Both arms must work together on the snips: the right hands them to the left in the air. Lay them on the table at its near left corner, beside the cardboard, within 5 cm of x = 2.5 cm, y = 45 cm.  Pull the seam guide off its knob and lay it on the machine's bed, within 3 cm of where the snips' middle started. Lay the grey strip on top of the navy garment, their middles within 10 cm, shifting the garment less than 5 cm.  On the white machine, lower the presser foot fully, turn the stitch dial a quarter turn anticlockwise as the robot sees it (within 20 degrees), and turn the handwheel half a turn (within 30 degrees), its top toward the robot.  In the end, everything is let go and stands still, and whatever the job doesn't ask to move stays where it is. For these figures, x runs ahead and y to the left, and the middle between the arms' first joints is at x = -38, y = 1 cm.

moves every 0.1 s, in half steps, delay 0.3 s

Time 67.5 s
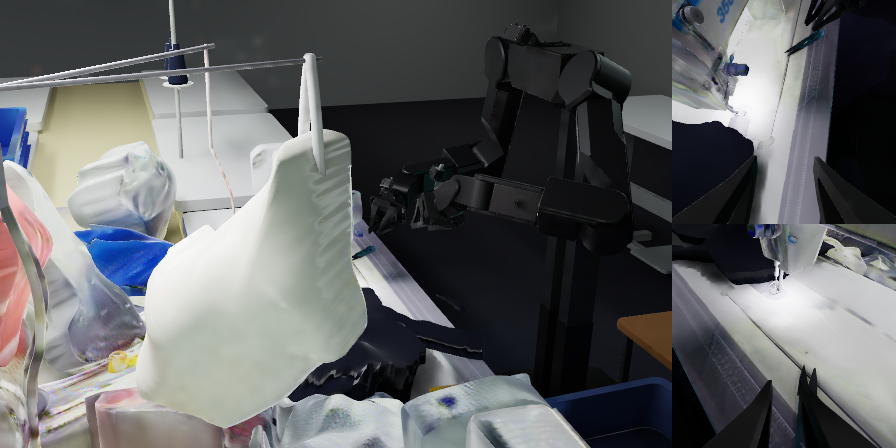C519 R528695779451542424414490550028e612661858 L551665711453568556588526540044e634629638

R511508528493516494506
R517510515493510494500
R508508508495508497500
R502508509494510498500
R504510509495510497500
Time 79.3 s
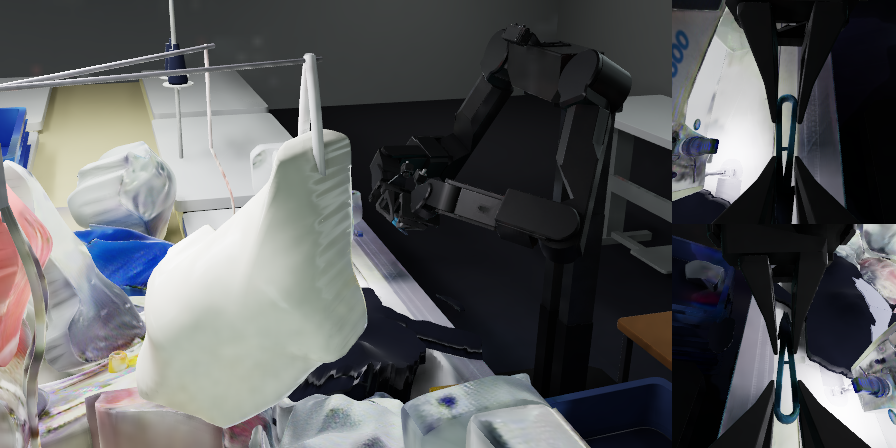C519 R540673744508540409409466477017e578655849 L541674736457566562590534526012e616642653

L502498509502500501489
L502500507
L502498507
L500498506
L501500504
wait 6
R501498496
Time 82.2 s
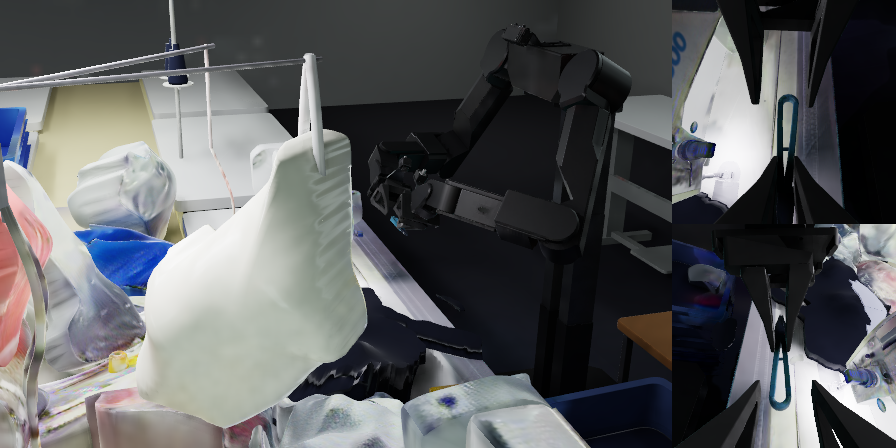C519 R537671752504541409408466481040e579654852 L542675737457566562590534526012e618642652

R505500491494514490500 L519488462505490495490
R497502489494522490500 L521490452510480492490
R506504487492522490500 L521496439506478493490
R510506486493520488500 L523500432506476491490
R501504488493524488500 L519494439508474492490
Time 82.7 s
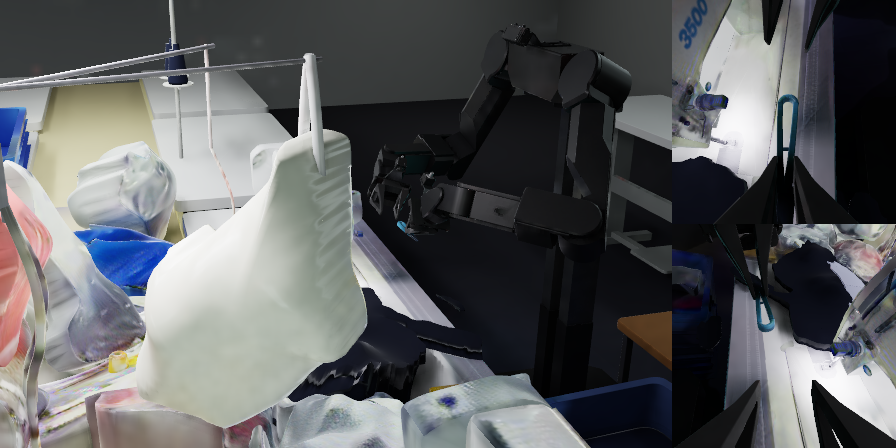C519 R535672751491539408404473498040e586656853 L546672722453566559588530537012e627637644

R501500488492520490500 L520494448506480491490
R508502488493520488500 L521496446506480491490
R501504490493526488500 L517494438508474492490
R506500487492520490500 L519498445506478493490
R506504485492520490500 L521500446506478493490
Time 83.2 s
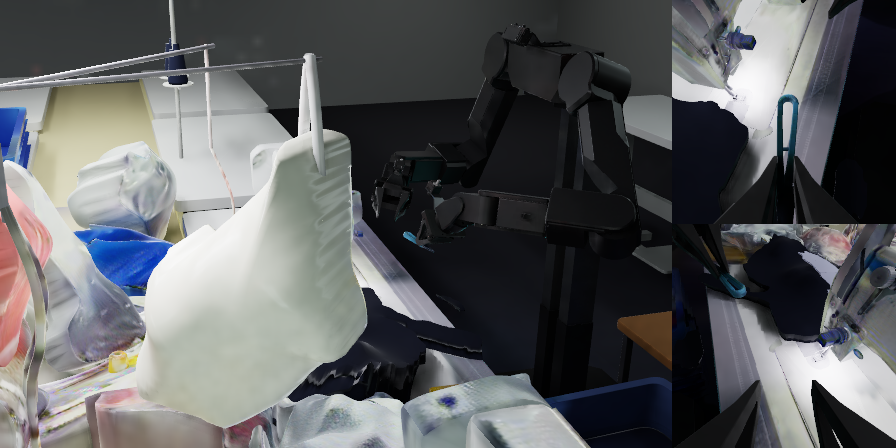C519 R533674750475538411404481519040e595662849 L551673705447567552580519557012e641631639

R497502489492526490500 L520494443508476492490
R503504490494520490500 L519496445506480491490
R506506487496520491500 L516500442504478493490e539486494
R494506490496526493500 L513506437506474493490e542488499
R502502484494522492500 L518512443506476493490
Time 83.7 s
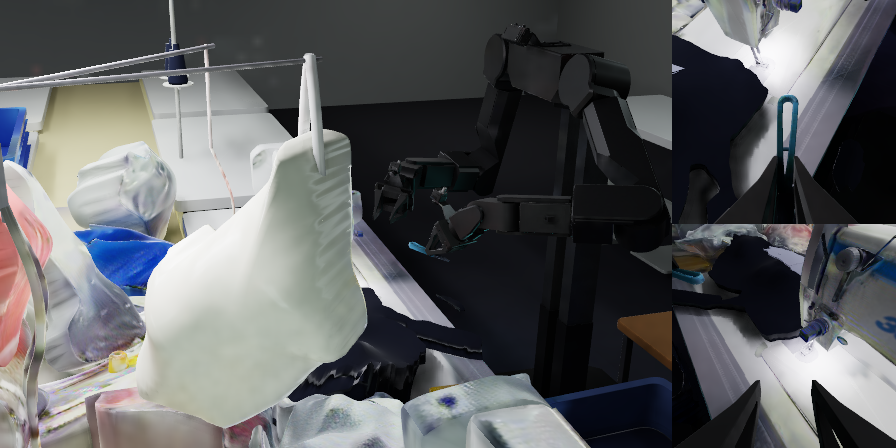C519 R532674747461536416408491539040e604667842 L556673690442569544567510573012e651626635

R505506483496522493500 L515516436503476495490
R499504487495526495500 L511518430505472495490
R502504484496522493500 L513526429504474493490
R503506482495522495500 L512530431503474495490
R498504485497524497500 L509534428501472496490
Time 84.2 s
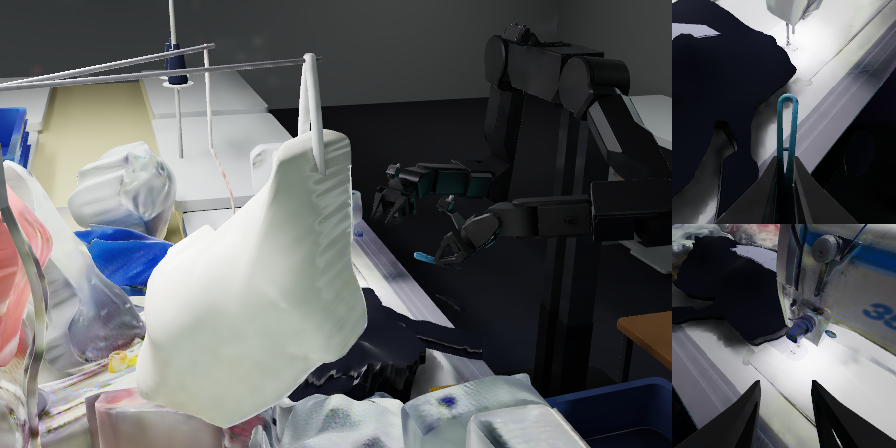C519 R528675745443537427421496561040e612671831 L559675675436569534549503587012e659622634

R505506481495522495500 L511538428502472494490
R504506478497522495500 L509542430503472497490
R502508478497522495500 L507544429502472499490
R505510474497522495500 L509548430501472496490
R510514480499514496500e504500485 L505536458502482499490
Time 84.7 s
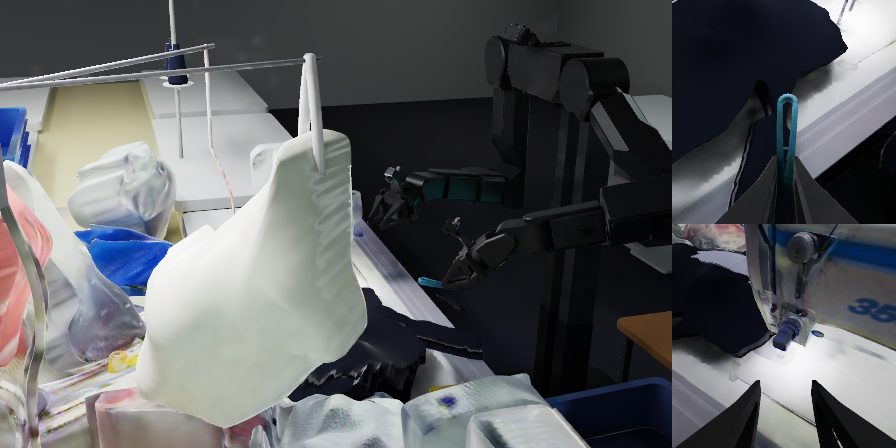C519 R525675744429537440435497576040e618673821 L560682660432570521530501595012e663621634

R510518478498512493500e496500491 L504534462504482499490
R503518482503514497500 L506540448502476499490
R499516479501520498500 L507550436502472499490
R503508474497514497500 L508540456502480499490e506528516
R505514472499514496500e485500479 L507540458502480499490e503532519
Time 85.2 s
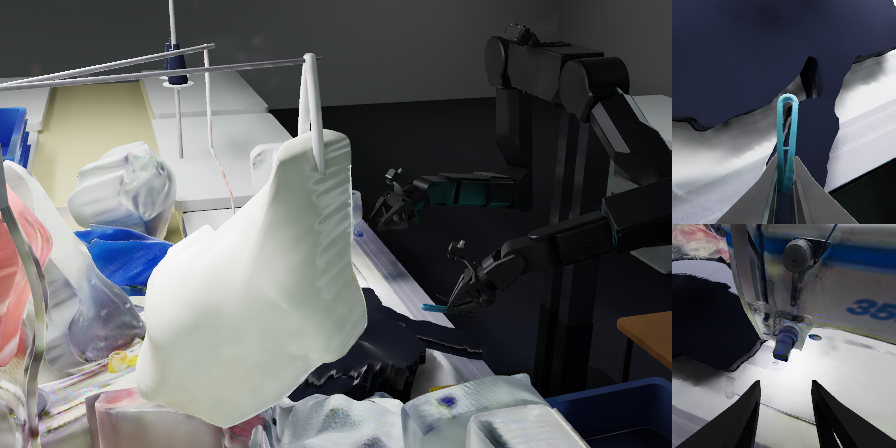C519 R524676741420538454449498586040e620674813 L561690646429570508512501599012e665623636

R497514479501522498500e477498479 L505546452502478501490
R498514470504516499500 L508552446501478498490
R502512478501508496500 L505548460501484498490
R508508477e476500506 L496538476500492500490
R504504493e464500527 L493536488
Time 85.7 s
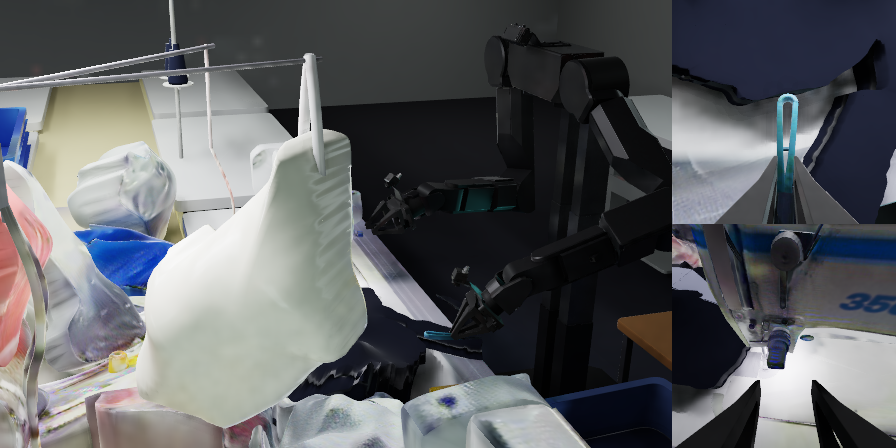C519 R522677739412537470467499595040e618674806 L563701635430571497495500600012e664629639

R501504498505496503500 L494536492
R505508497 L501530498501500498531
R507510496e495500505 L499516502502500501531
R503504495e490500506 L498506501500500500524
R505504495 L498504501500498500505
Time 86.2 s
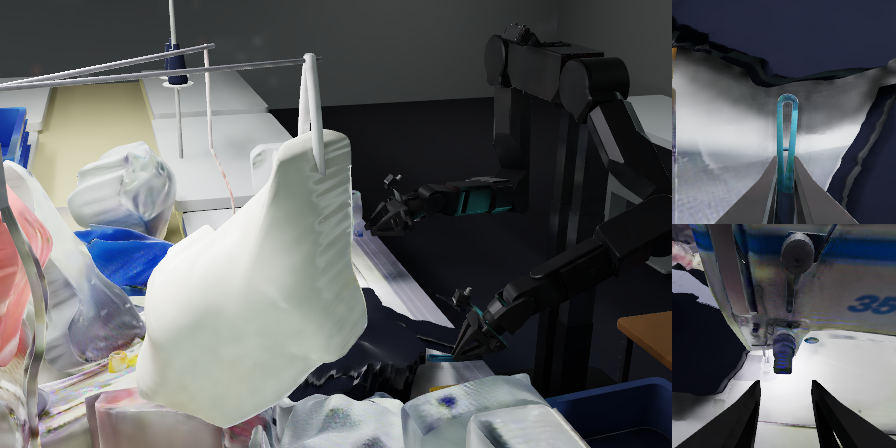C519 R522677736412537470468500595040e614674806 L563708630429570494491500600027e662633641

L497504503
L497504505
L497504505
hold
hold
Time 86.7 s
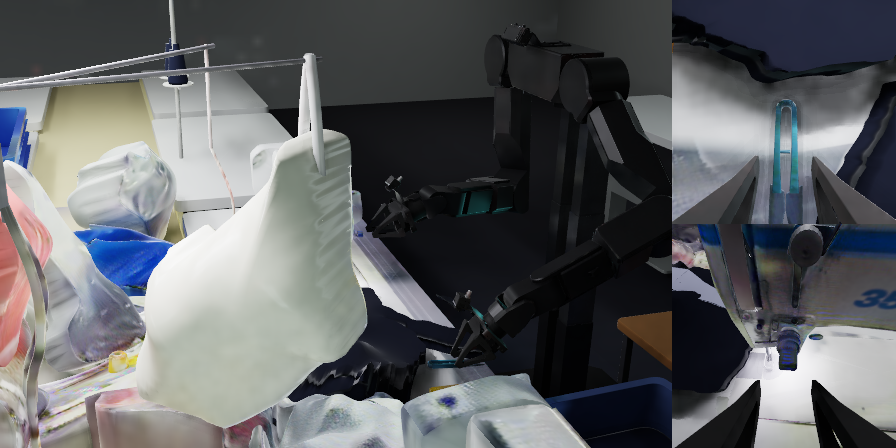C519 R523677735412537469467500594040e614674806 L562708631429570494491500600041e662633641

L514478504
L524458511
L528448520
Re470498519 L512458509
Re465498522 L506462508
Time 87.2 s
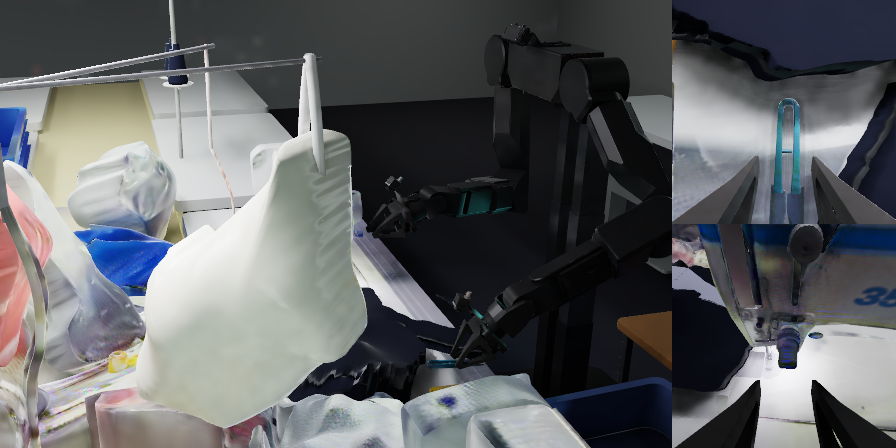C519 R523678735412537470467500594040e613674807 L565707631430571493490500599041e663633641

R497496497 L511466507
L514466508
L511468505
Re474496514 L506472508
Re471496517 L509476506
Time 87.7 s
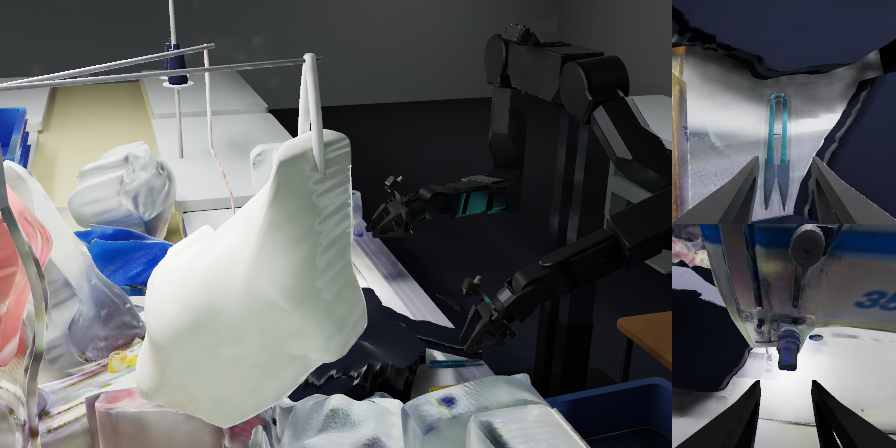C519 R523677735412537469466499594040e609673810 L568700633430571493490501600041e669627639

R500498494 L509476506
R497502505 L509474505
R498502506 L507476504
R499502504 L503482503
R497500503e480496511 L501486502
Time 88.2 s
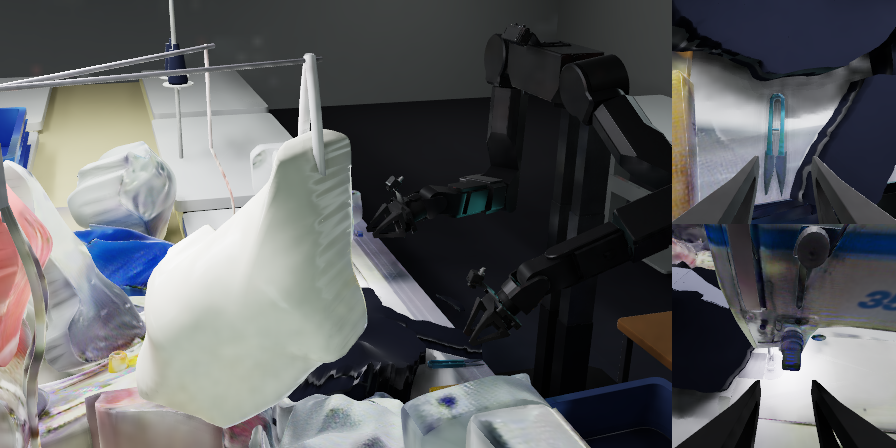C519 R523677735412537469467500594040e607673811 L570696634430571493491501600041e671625638

Re483498508 L501488502
L501488502
L502490501
L502490501
L500492500
